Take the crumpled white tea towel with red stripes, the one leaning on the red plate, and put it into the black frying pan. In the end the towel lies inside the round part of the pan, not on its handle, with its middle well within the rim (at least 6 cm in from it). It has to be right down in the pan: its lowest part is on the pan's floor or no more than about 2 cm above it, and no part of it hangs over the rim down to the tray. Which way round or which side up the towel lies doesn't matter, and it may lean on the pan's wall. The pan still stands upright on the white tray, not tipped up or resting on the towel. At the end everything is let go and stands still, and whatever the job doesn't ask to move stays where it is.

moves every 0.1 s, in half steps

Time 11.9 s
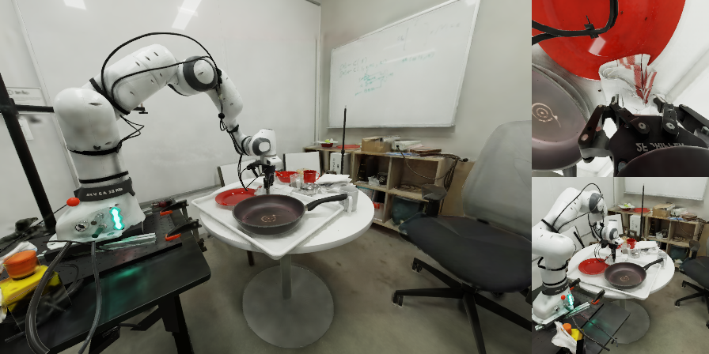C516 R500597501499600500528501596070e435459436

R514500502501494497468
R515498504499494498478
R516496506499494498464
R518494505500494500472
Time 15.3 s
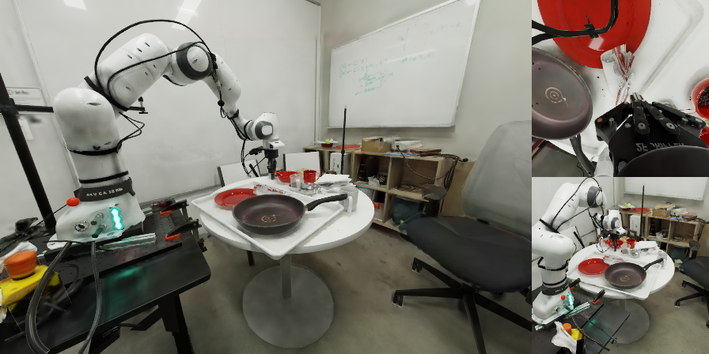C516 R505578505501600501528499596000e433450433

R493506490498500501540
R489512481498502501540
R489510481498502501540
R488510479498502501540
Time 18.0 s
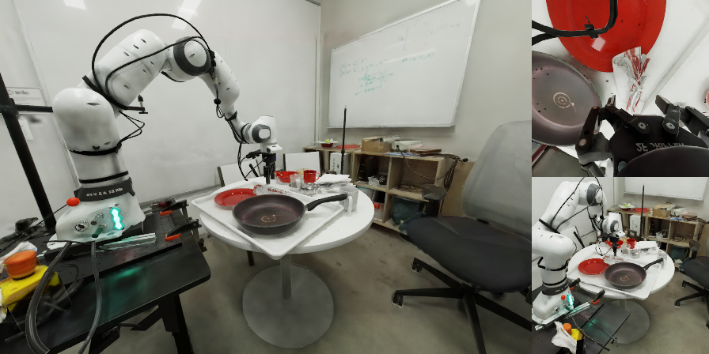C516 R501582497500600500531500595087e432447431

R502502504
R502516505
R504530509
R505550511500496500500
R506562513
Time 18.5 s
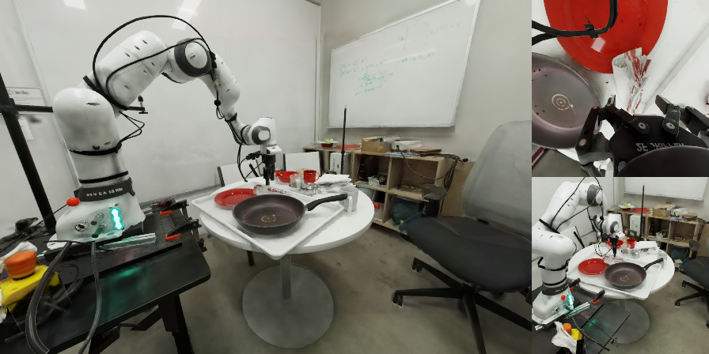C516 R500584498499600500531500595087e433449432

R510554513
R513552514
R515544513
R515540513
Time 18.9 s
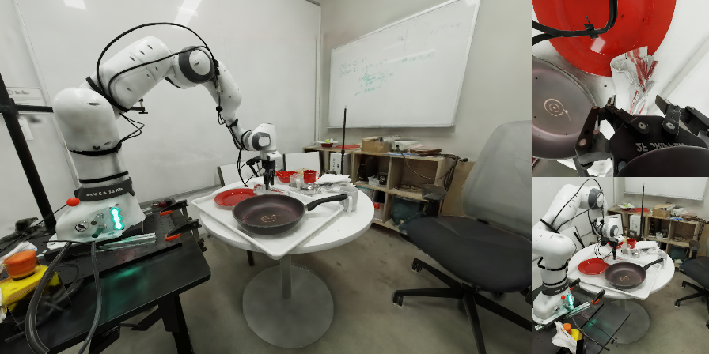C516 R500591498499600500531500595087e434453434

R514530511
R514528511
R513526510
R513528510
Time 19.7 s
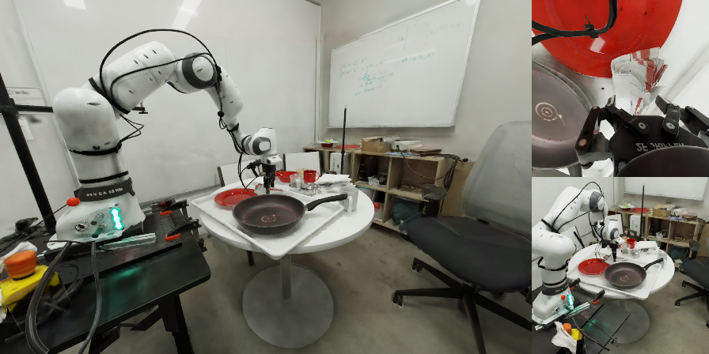C516 R500596499499600500530500595085e435457435

R512518508499496498460
R511514506499496498460
R511514504497496499460
R507516501497496499460
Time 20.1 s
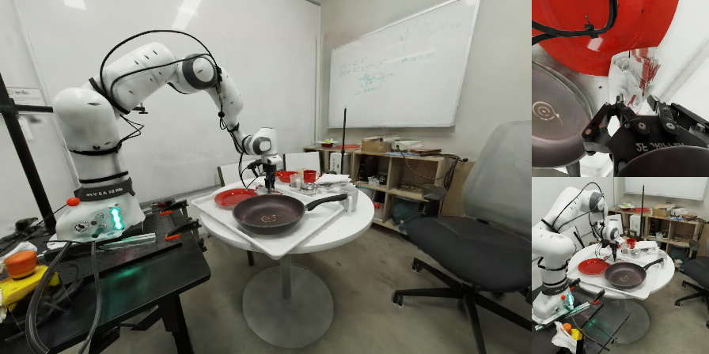C516 R502596500500600501530499595052e435457435

R504520498498496501460
R500522496496496502460
R503518497498496501461
R500520496496498502467
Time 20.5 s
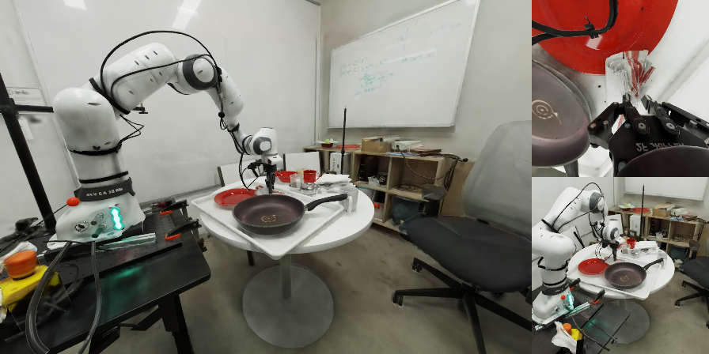C516 R502596500500600501529499596032e435458435

R500520496496498502468
R500520496496498502468
R500520496
R499520494
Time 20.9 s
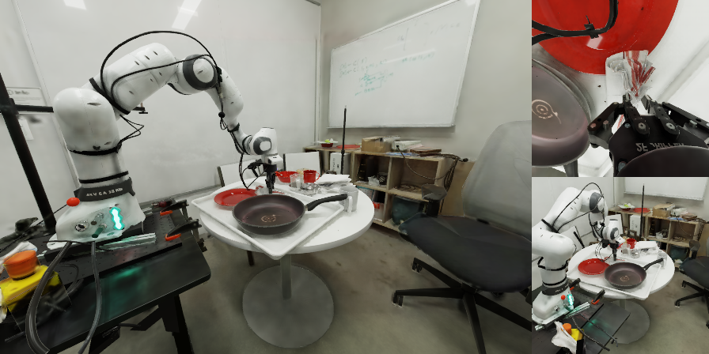C516 R502596500500600501529499596032e435458435

R498520495
R498520495
R498520495
R498520495
R498520495
R498520495
R498520495
R498520495
R498520495
R498520496
R498520495
R498520495
R498520495
R498520495
R498520495
R500508496
R500496496
R500474496
R503452497
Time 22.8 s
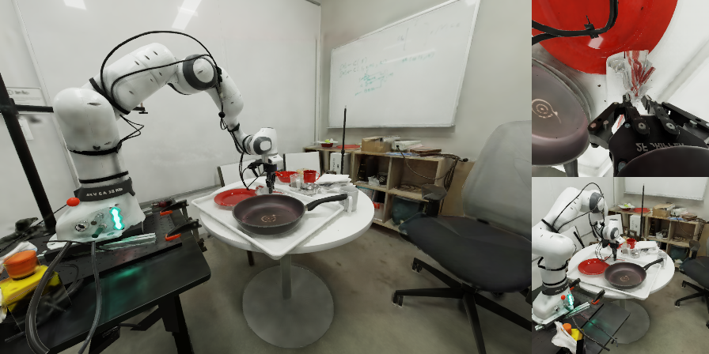C516 R502595500500600501529499596031e435457435

R503430497
R503412497
R502406495496500502471
R499406494497500503471
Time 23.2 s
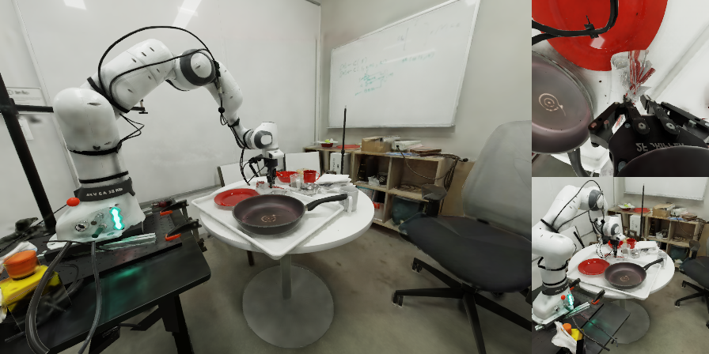C516 R503588501500600500529500596029e434454434

R497426493497500503471
R494446492
R493464490
R491474491
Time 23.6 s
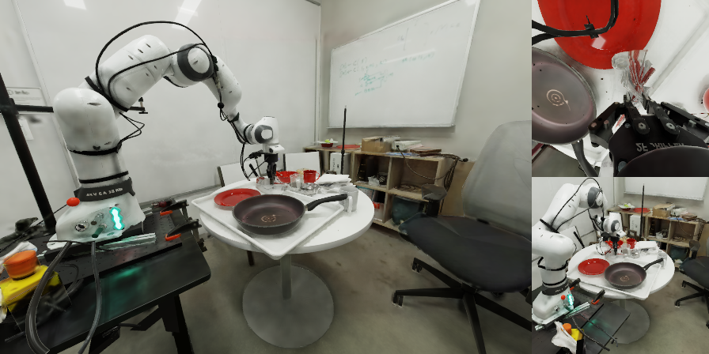C516 R504583501499600499529501596028e433451433

R491476491
R494476492
R494478492
R495486493
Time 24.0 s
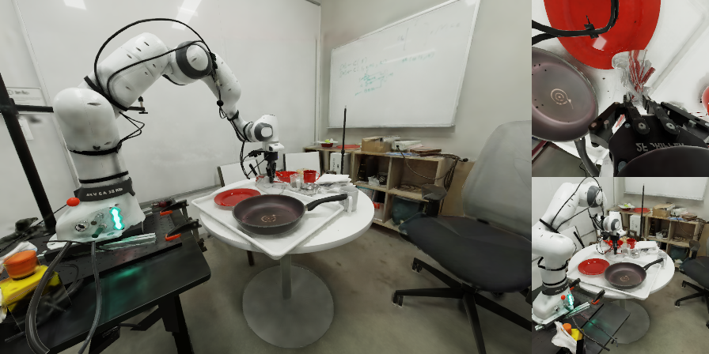C516 R503580500499600498529502596028e433450433

R496494495
hold
R498504501
R500504504
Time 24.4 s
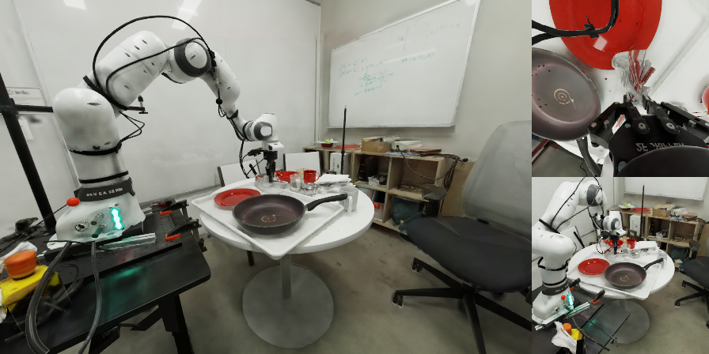C516 R503579499498600498529502596028e432448432

R502504505
R504502505
R504502505
R506502504
R506502504
R506502504
R504502505
R504502505
R504502505
R506502504
R505504502
R503504503
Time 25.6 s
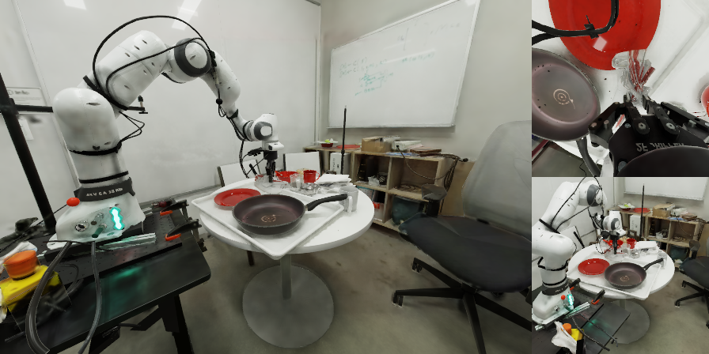C516 R503579500498600499529502596028e432448432

R503504501
R503504501
R503504501
hold
hold
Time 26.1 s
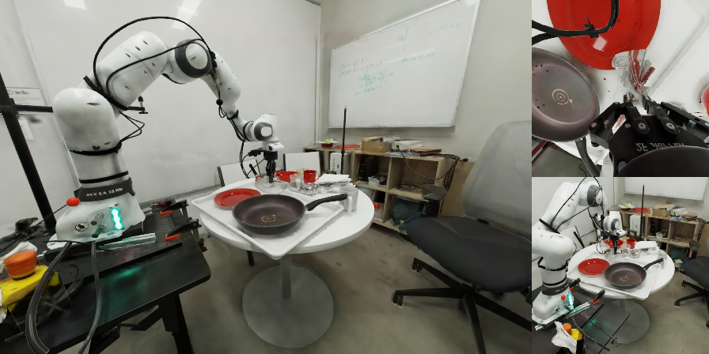C516 R503580500498600499529502596028e433449432

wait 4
R499474494
R497450488
R495416469
R488390448
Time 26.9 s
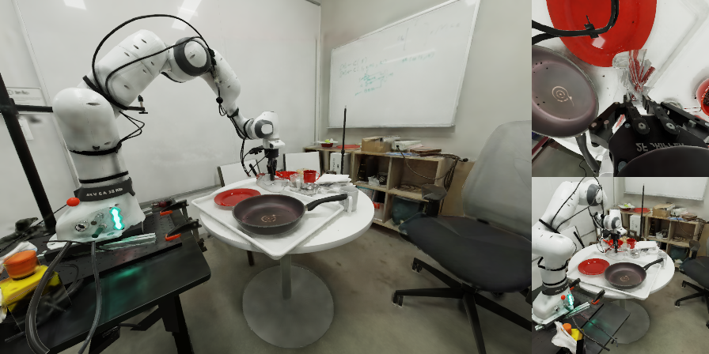C516 R505575500500600500529500596028e432446431

R477398418
R467416396
R459438383497498503490
R458460405
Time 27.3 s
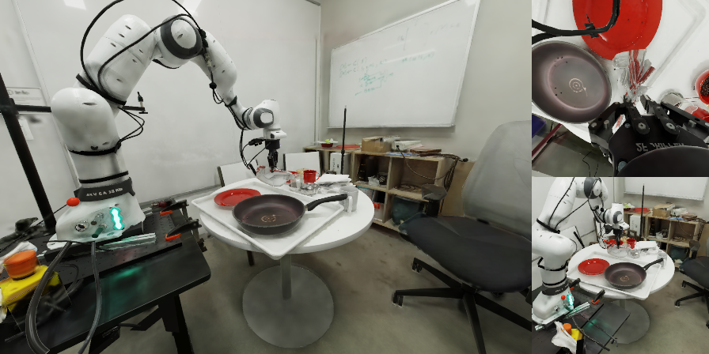C516 R506564489500600499529500596028e429437424

R459474407
R461484406
R461488397
R466490412
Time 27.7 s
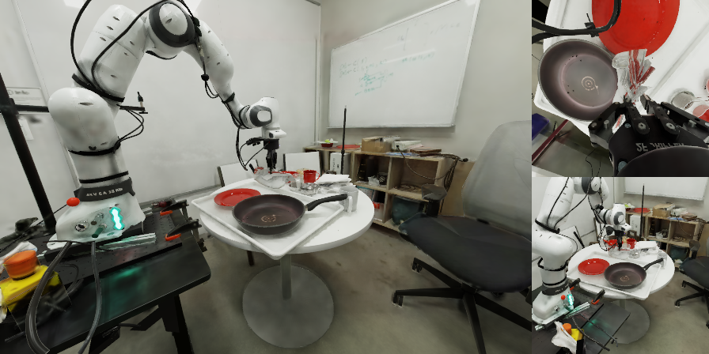C516 R504563477499600499528501596028e427431418

R467486410
R467486405
R467486396
R469486415
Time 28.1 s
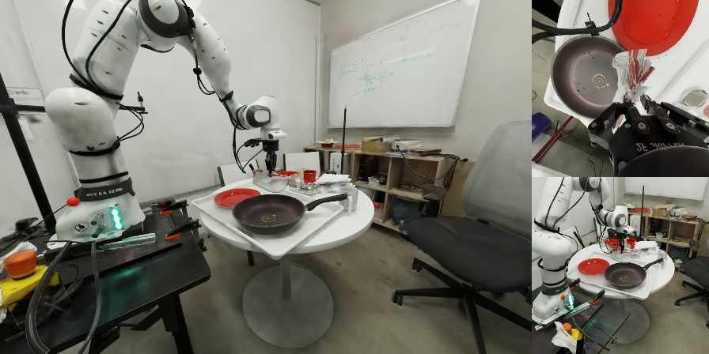C516 R503563465499600498528502596028e425427414

R468492413
R468500412502502499490
R466508403
R467504421
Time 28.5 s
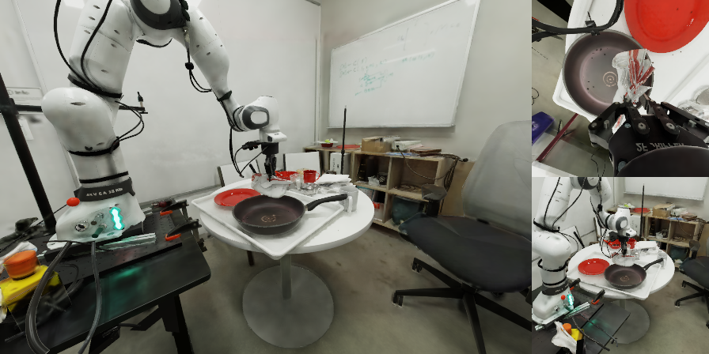C516 R502565453500600498528502596028e425425410

R470518426
R470534432
R471546434
R475564443
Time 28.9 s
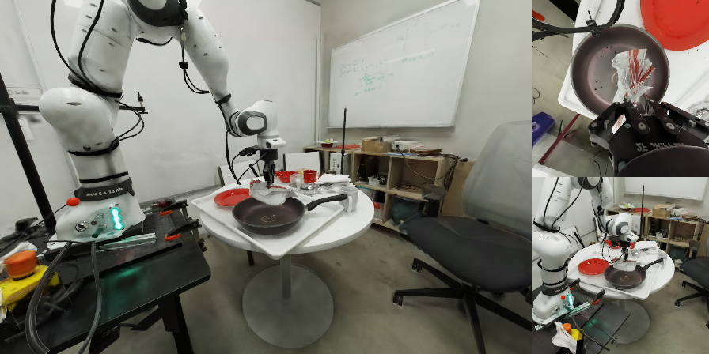C516 R500571444500600498527502596028e426425407

R481572456
R484572468504502500490
R487564480
R488552488
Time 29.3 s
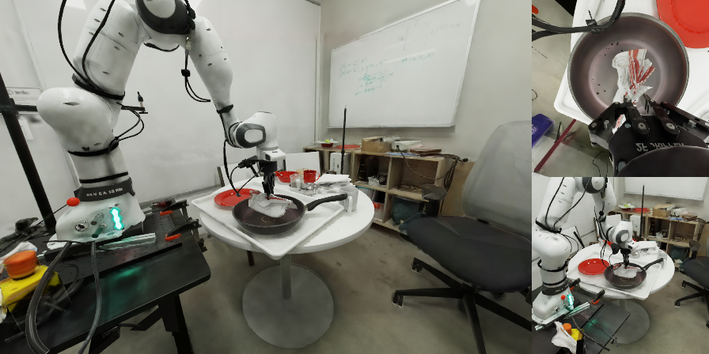C516 R499581439501600499527501596028e431429408

R489540494
R490530498
R493522499
R495518498
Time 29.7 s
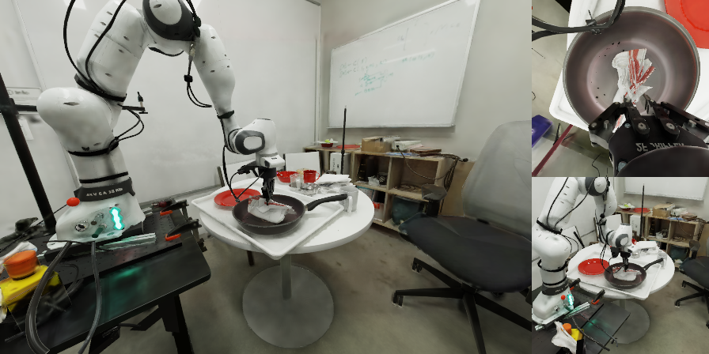C516 R498586438501600499527501596028e433432409

R497516499
R497518499
R497520499
R497518497
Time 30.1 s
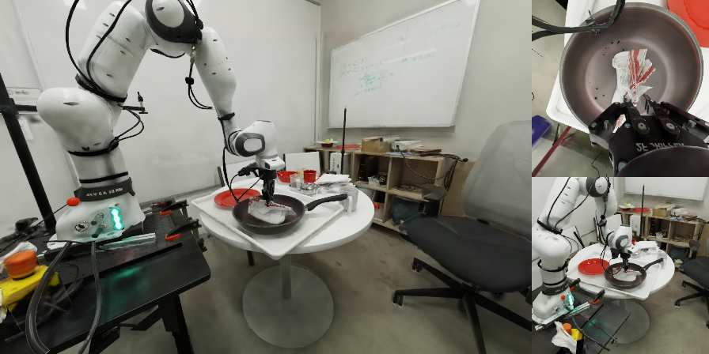C516 R498588439501600499527500596028e434433409

R495516498
R497510497
R497504499
R497502499
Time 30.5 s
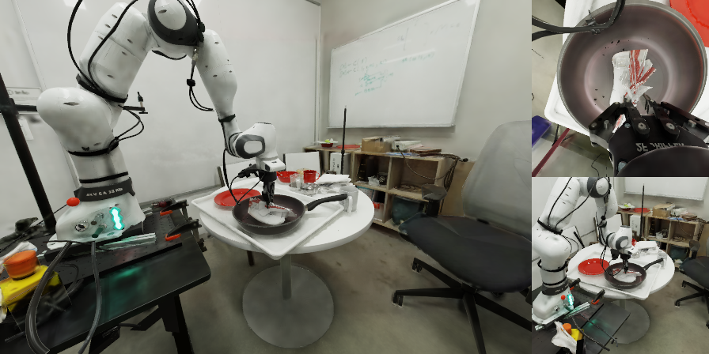C516 R498589439501600499527500596028e435434410

R497500497
R497500497
R497500497
R497500499
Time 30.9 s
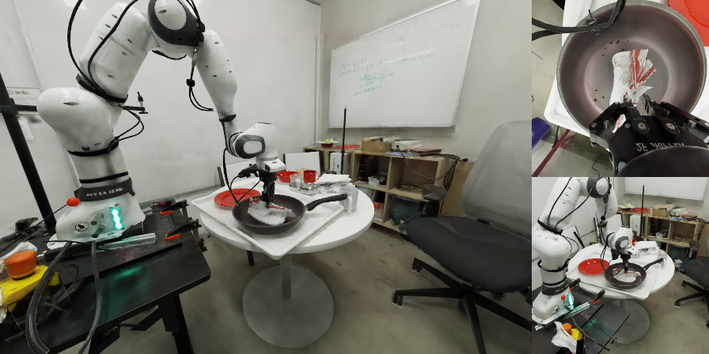C516 R498589439500600500528500596028e435434410

R497500499
R497500499
R497500499
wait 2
R497500499500500500533
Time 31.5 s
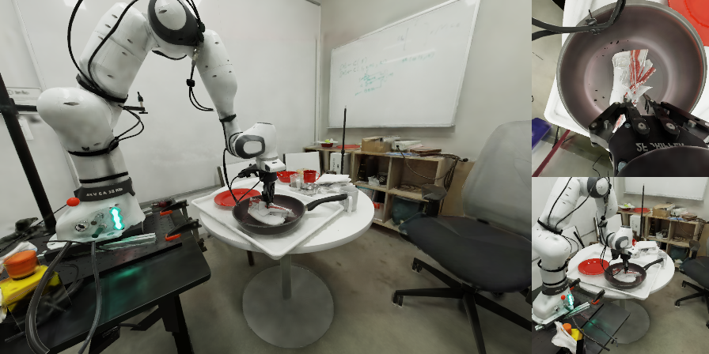C516 R498589439500600500528500596028e435434410

R497498499500500500533
R497498499500500500540
R497496499500500500540
R497492499500500500540
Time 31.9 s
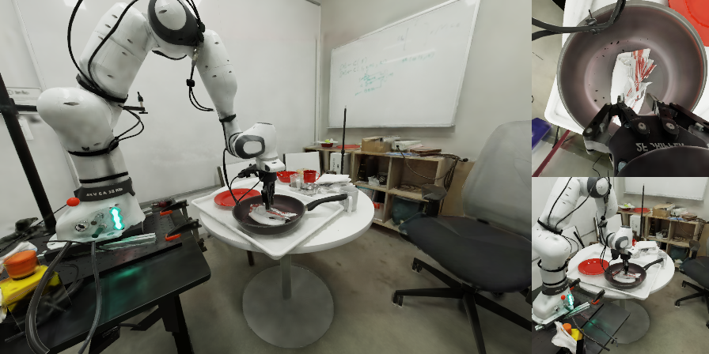C516 R498590438500600500528500596057e435434410

R497490499500500500534
R497472499500500500526
R497456499499500498517
R497422499500500500509
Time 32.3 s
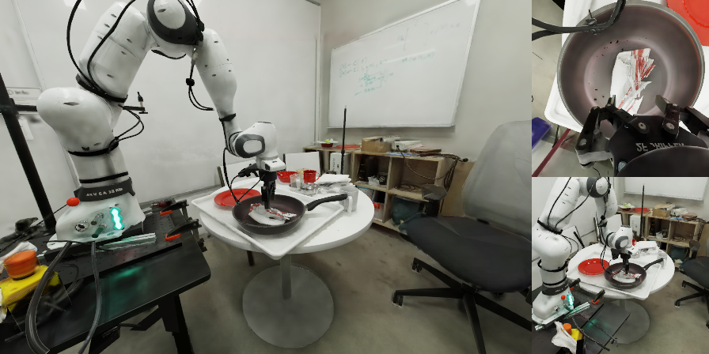C516 R499588439501600501528499596087e434433409

R492394497
R487376495
R484366494
R480378494
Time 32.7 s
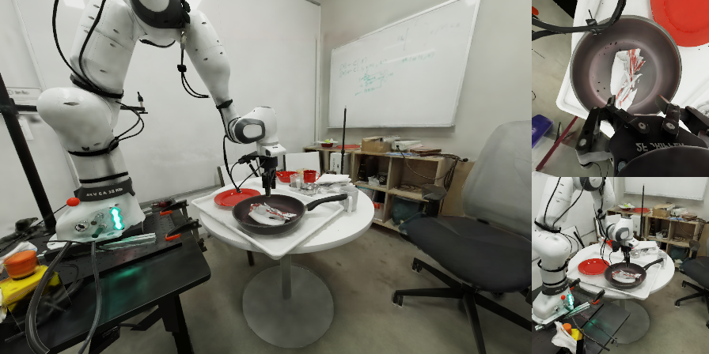C516 R500573439502600501528499596087e427425406

R479394492
R477430493
R479460492
R482482493
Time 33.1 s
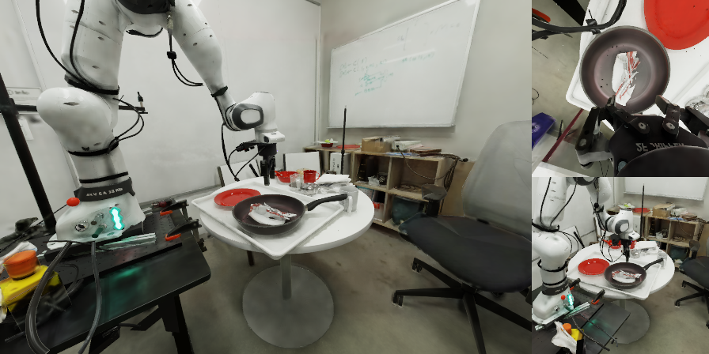C516 R500563439502600501528498596087e420420403

R484492494
R487492495
R488492497
R490490498
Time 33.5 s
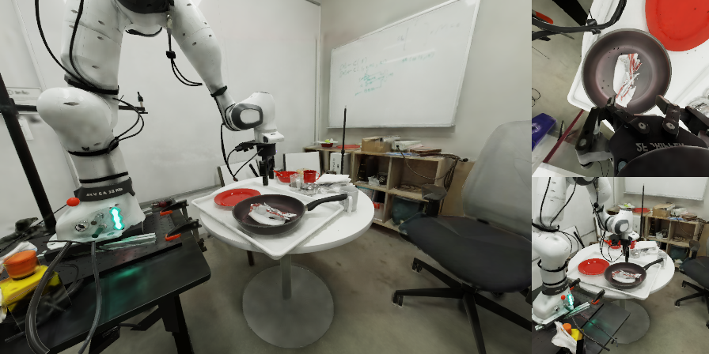C516 R498563438501600501528499596087e420419403

R493490499
R496492500
R498496501
hold
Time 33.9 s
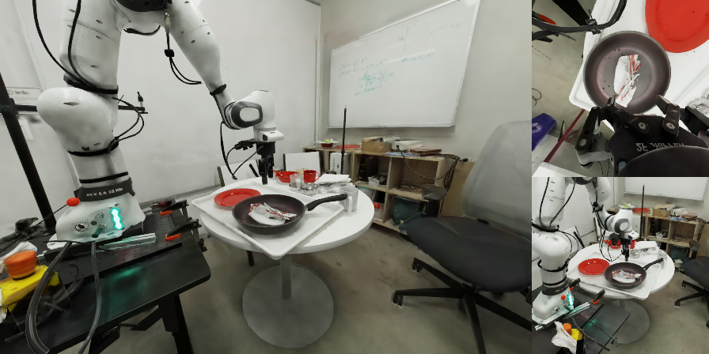C516 R498562438500600500528500596087e419419402

hold
hold
hold
hold
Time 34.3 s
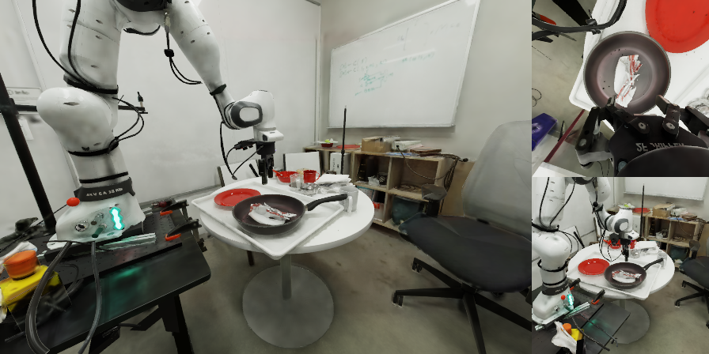C516 R498562438500600500528500596087e419419402

hold
hold
hold
hold
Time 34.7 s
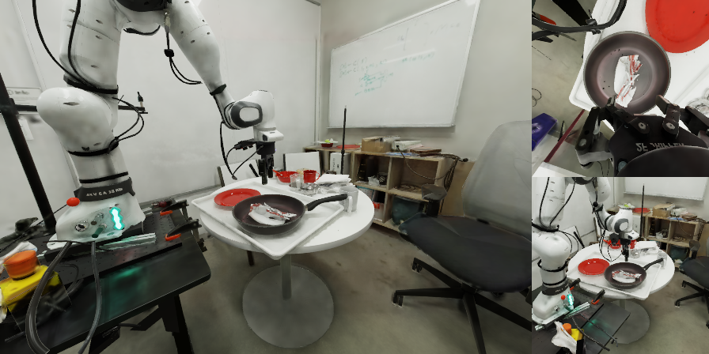C516 R498562438500600500528500596087e419419402

hold
hold
hold
hold
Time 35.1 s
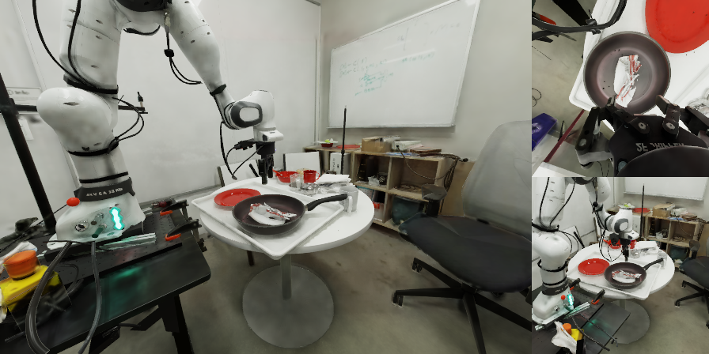C516 R497562438500600500528500596087e419419402

done
